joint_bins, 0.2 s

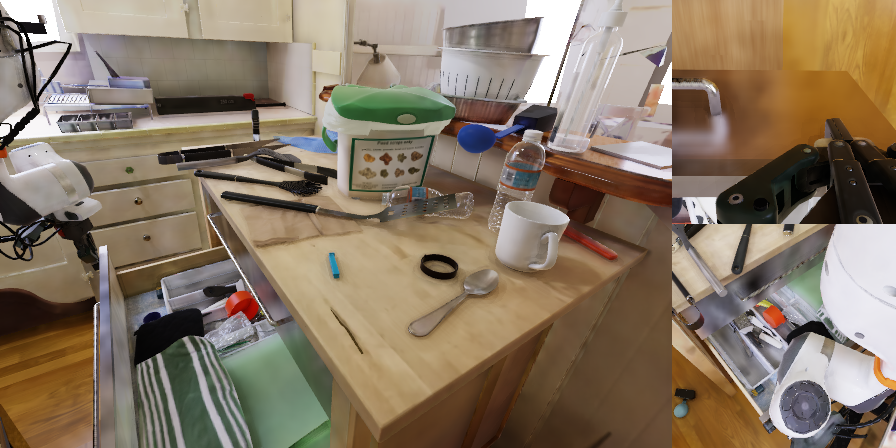R joints 48 45 -5 -129 -57 176 115, 320 355 -253, 14 -3 -99, 26 97 0, 0. Camera 197 -634 310, 66 58 -47, 68 -73 4

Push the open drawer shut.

141 134 110 135 126 132 133 1
